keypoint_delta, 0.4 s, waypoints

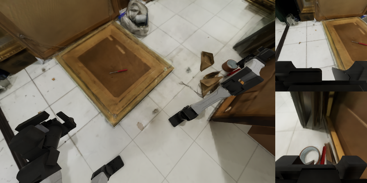R 832 686 453, 62 63 47, 60 1 -80, 43. L -369 544 14, -42 66 63, 83 1 55, 74. Camera 780, 1 94 33, 100 -1 0

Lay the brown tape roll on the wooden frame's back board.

R526551521490510499497509493 L500500500
